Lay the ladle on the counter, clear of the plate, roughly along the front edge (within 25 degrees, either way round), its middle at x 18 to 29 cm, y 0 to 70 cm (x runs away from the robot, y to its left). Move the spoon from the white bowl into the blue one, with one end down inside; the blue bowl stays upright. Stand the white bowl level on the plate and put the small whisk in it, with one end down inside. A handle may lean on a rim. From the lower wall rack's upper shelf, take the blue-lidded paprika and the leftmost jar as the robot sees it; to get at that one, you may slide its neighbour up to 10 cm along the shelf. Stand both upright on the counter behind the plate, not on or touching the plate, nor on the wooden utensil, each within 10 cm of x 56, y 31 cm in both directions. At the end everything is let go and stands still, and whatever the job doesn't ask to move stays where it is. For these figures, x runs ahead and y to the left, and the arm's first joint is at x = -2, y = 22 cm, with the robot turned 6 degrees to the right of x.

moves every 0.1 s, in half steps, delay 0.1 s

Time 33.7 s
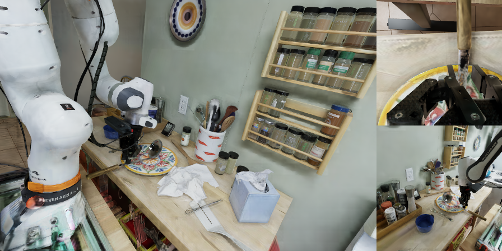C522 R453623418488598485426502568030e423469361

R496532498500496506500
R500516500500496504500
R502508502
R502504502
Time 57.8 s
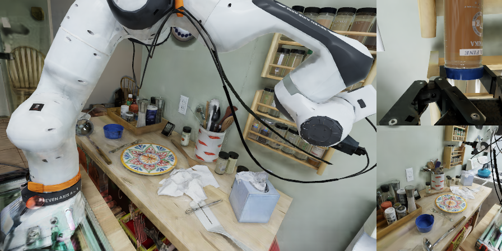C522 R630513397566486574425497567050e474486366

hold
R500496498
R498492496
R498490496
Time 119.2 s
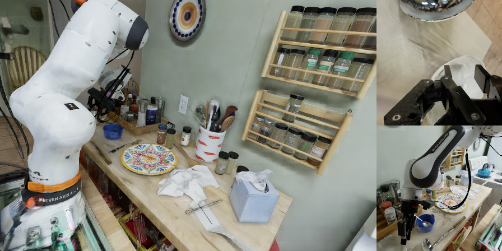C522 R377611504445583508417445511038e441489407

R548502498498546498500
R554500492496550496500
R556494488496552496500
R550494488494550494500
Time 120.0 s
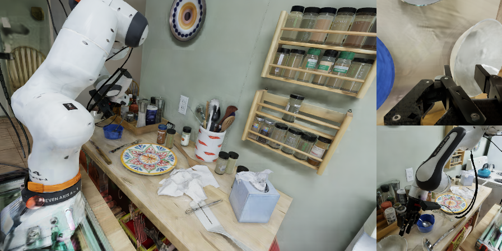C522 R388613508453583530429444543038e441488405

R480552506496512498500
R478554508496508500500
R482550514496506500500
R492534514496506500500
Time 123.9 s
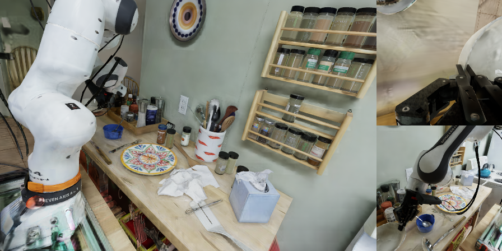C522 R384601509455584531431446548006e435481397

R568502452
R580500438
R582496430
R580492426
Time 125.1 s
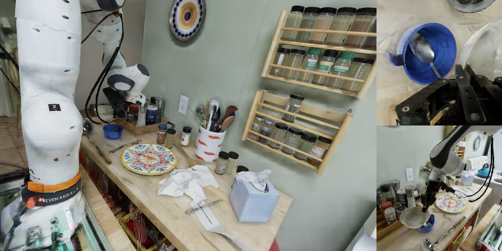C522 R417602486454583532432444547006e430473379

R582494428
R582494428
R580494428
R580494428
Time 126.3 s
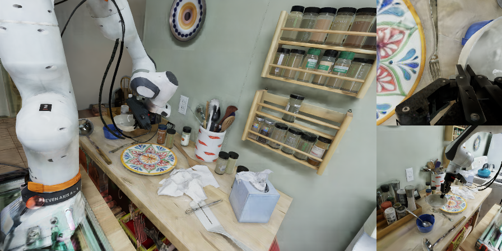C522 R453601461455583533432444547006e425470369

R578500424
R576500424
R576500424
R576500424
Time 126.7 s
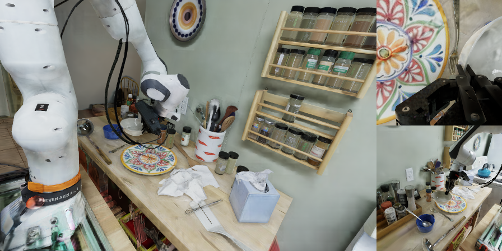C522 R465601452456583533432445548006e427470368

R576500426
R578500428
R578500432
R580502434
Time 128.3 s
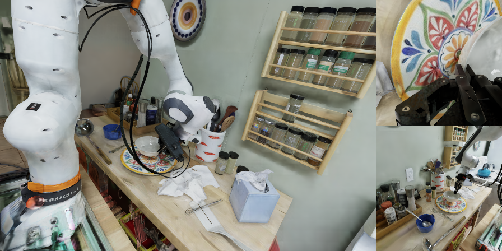C522 R487614433454583532432444547006e445473370

R510530498
R510532498
R510534498
R508532500
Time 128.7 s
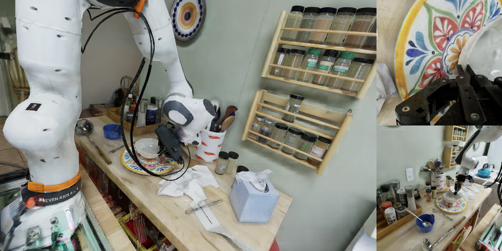C522 R487616433454583532432444547006e448473371

R508526502
R508520502
R508516502
R508516502
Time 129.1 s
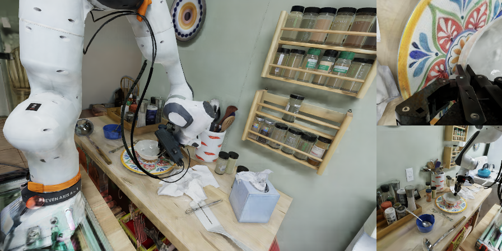C522 R487618433454583532431445547006e449474371

R506514502
R504510500
R502506500
hold
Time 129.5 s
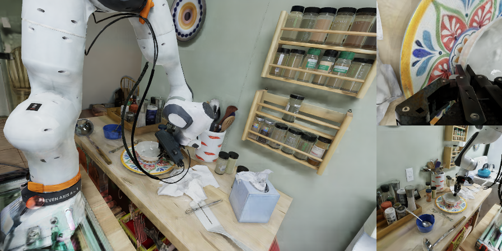C522 R488620433455584531431445548006e451475372

hold
hold
hold
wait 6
R500496498500500500520
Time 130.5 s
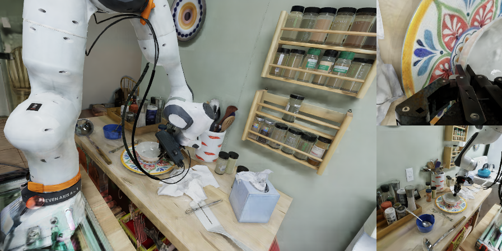C522 R488620433455584531431445548006e451475372

R500496498500500500520
R500496498500500500518
R498498496498500500509
R516464482
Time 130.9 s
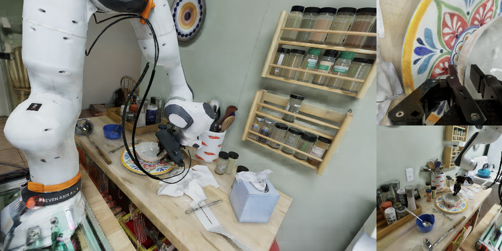C522 R488620433456584532431446548026e450474372

R536432466
R556428450494504496500
R568438442492508492500
R568462436488512488500
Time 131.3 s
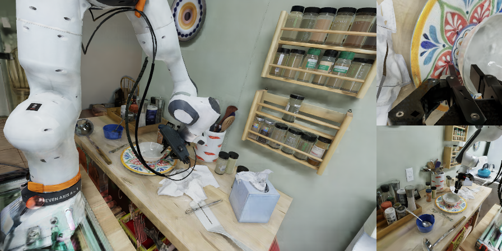C522 R496611429459586531430448550026e447473369

R562484434486512488500
R562496434484514488500
R566502434484514486500
R574506436484516484500
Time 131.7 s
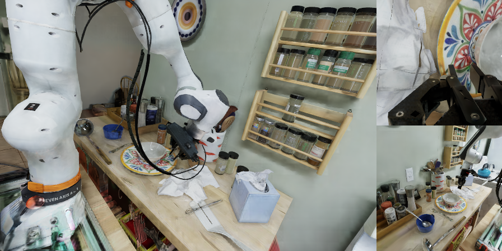C522 R505609419466590528431456558026e444472366

R576506436484516482500
R576506436484516482500
R576504436482514482500
R576504436482514482500
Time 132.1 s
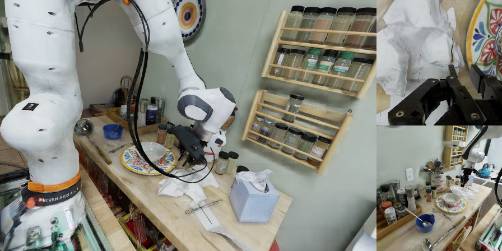C522 R516609410476594523433466566026e444472365

R578504436484516482500
R578506438484516482500
R578508436484516482500
R580510436484514482500
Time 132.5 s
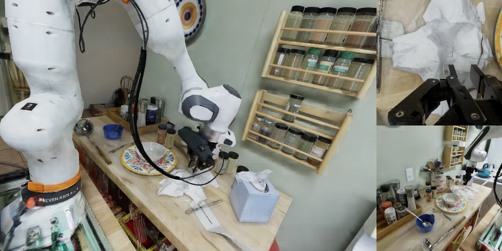C522 R526608401486598517436478574026e445472364

R580512438484514482500
R582514438484514484500
R582516438484516484500
R580522442484514484500
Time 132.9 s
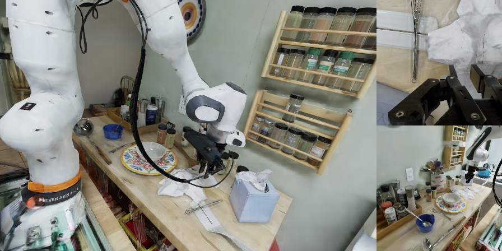C522 R537606392496599510440489580026e446472363

R578528444484514486500
R564546458488510490500
R552558470492508492500
R538558480494504496500
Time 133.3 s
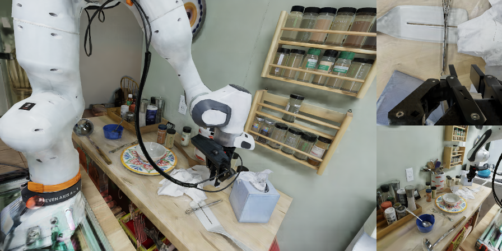C522 R545608386503600505445498584026e450473363

R528558488
R520554494
R518548496
R516544496
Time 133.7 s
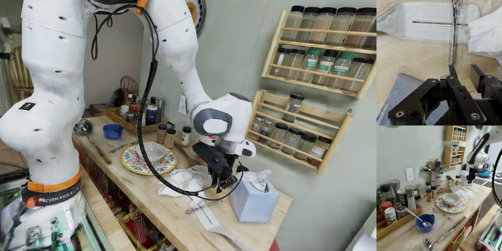C522 R547614385504600503446499584026e455475364

R514542498
R514540498
R512540498
R512538498
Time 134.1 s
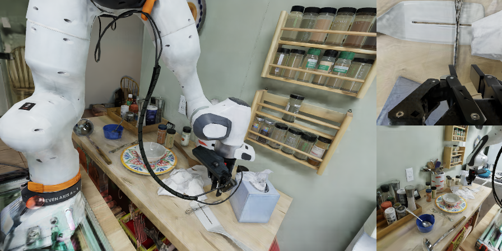C522 R547617384504600503446499584026e458476364

R512532498
R512526500
R512522500
R510520500
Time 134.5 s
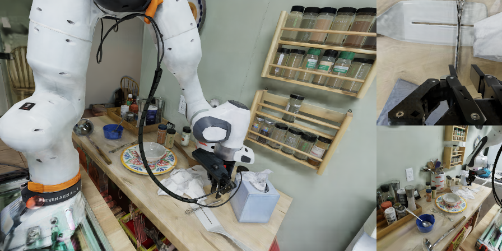C522 R548619384504600503447499585026e459477365

R510520500
R508520500
R508518500
R506514500
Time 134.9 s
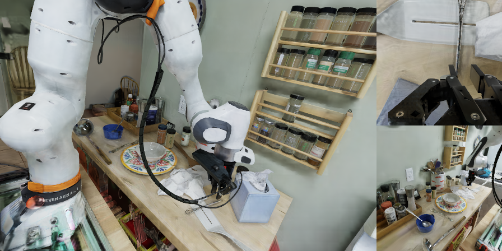C522 R548620384504600503446500584026e460477365

R504508500
hold
hold
R500496500
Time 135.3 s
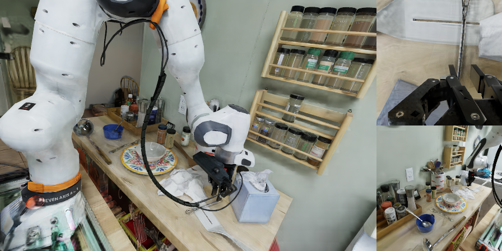C522 R549622384504600502446500584026e462478365

R498496500
R496496500
R496496500
R496496500
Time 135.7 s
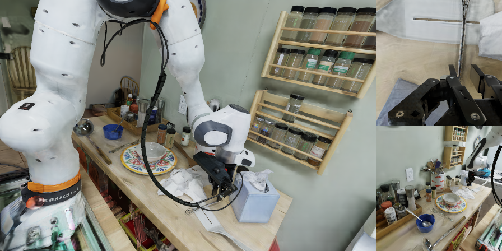C522 R549622384504600503446500584026e463479365

R496496498
R496496498
R496496498
R494520500
R490544500
R492554500
R494560502
R500548502
R502532502
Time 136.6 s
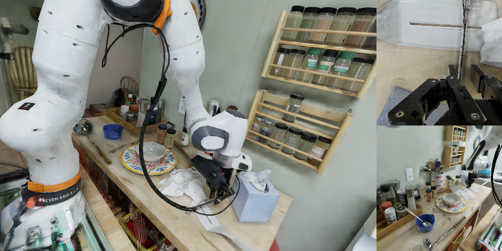C522 R548627384504600502446500584026e465480366

R504520502
R506512502
R506508502500500498474
R506508502500500498474
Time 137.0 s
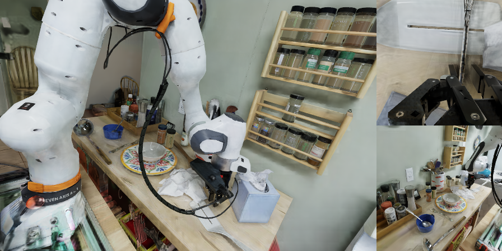C522 R548629384504600502446500584022e466481366

R504508502500500500478
R502508502500500500488
R502506502500500500495
R502506502500500500495
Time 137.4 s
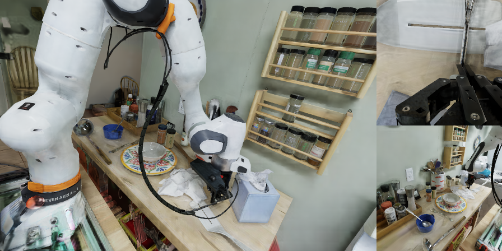C522 R548629384504600502446500584005e466481366

R496466498500500500495
R490428494
R482388490
R472354486
R470374484
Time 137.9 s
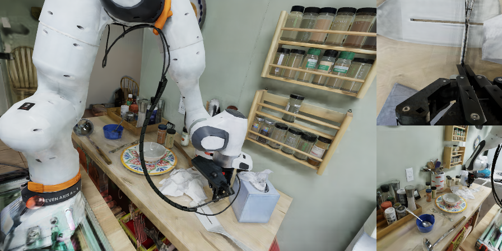C522 R549621385506600503446501584005e462478365

R468408484
R466450484
R466478484
R468488486
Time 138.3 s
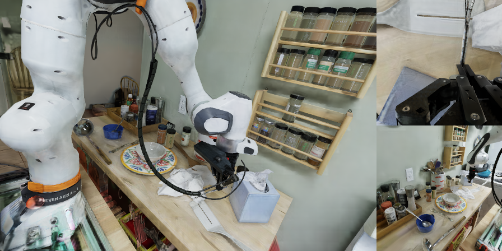C522 R548611384506600503446501584005e454474363

R476488488
R486484494
R494486498
R498490502
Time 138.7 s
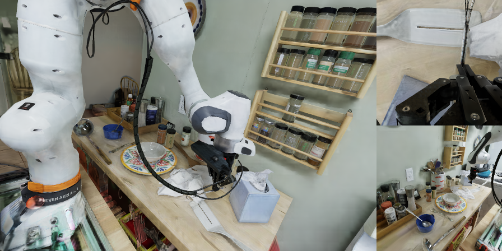C522 R545610382504600502446500584005e451473363

R500498502
R502502502
R502506502
R504504500
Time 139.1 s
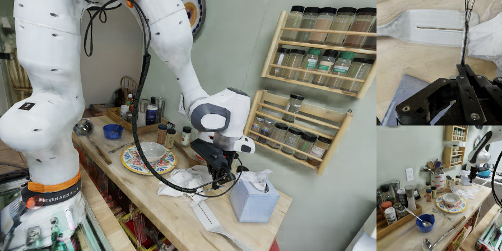C522 R545609382504600502446500584005e450473363

R504504500
R504504500
R504504502
R504504502
R504504502
R504504502
R488500522502506496495
R470496544502512492495
R454490562504516488495
R442484572504518486495
R434478572506518484495
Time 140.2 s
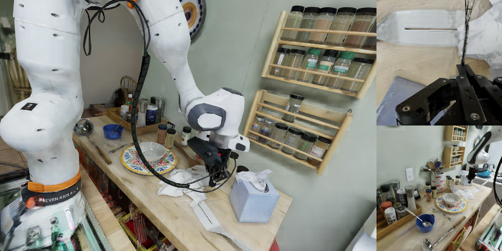C522 R541610390506600503452501588005e448472363

R432474568506520482495
R430472564506520480495
R430472562504520480495
R430472562504520482495
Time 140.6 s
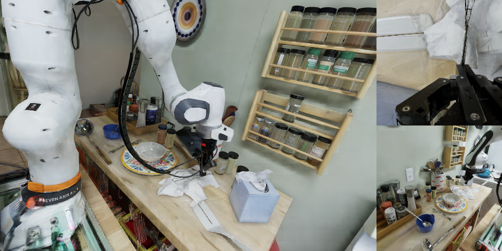C522 R532609401513599504461502592005e441471364

R432474562504520482495
R434474562506520482495
R436474562506520482495
R436476562506520482495
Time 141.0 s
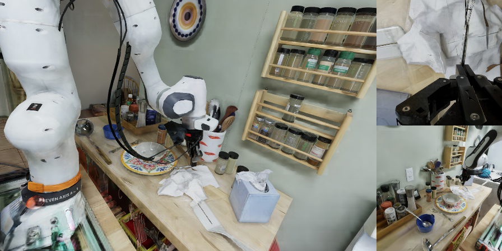C522 R523606411520598503470503595005e433470364

R436476562506520482495
R438476560506520482495
R440476558506520482495
R442476556504520482495
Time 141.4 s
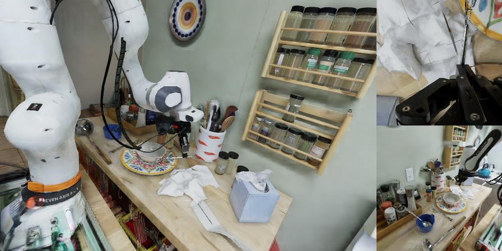C522 R513604423526597503480502598005e426469365

R446478554504520482495
R446478552504520482495
R448480550504520482495
R450482546502520482495
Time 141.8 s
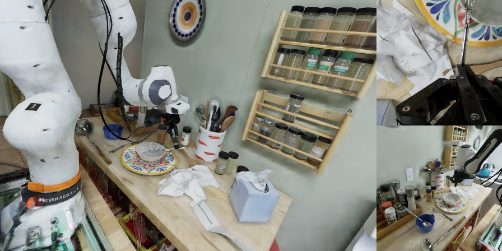C522 R503602434533594504489500599005e420470366

R452486544500520482495
R466504532498518486495
R478522524498514488495
R496520510498510492495
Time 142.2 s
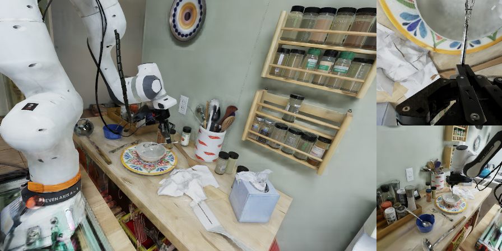C522 R495602441539592502497499600005e415471369

R504530502498506496495e514506536
R508536502
R508538506
R504538510
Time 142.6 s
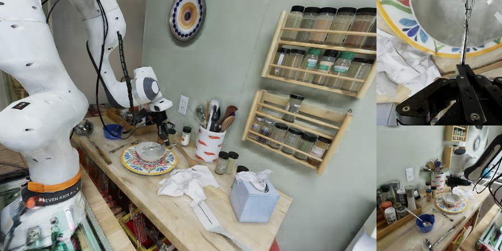C522 R495607440542591499500502600005e416471373

R502534512
R502524514
R500520514
R500518514
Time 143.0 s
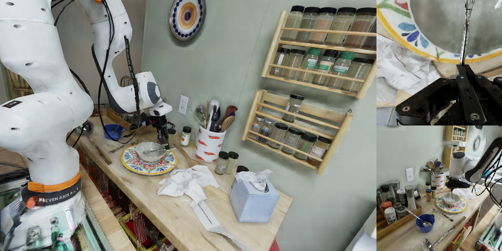C522 R496610440542591498500502600005e420472376

R500520512
R500522512
R500518512
R498512512504500504495
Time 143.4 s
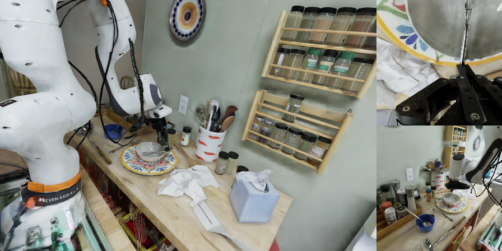C522 R496613440542591498500502600005e423472377

R498506514504500504495
R498502512
R498502510
R498502508
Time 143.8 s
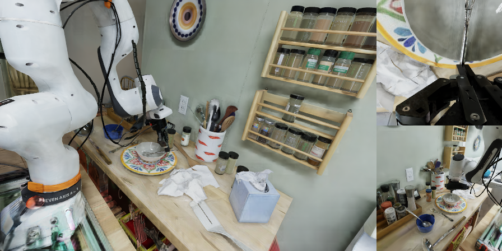C522 R496613440541591499500501600005e425472377

R500502508
R500502506
hold
hold
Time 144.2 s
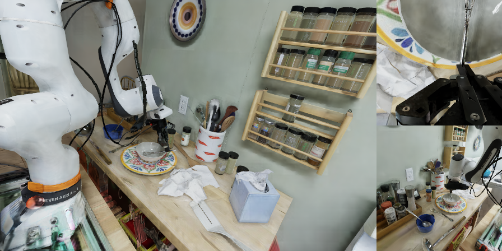C522 R496614441541591499500501600005e425472377

hold
hold
hold
hold
R500500500500498500523
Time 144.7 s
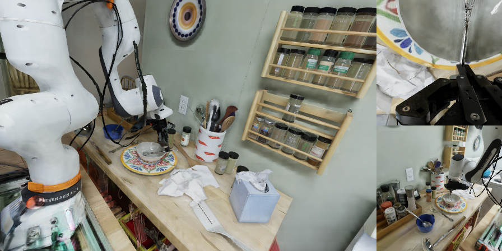C522 R496614441541591500500500600005e426472377

R500498498500498500523
R500498498500500500521
R500498498500500500511
R500462498
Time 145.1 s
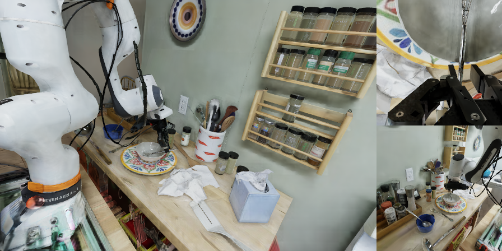C522 R496614442541591500500500600028e425472376

R500424498
R500390496e384496438
R498366492496498494500
R494390490496496492500
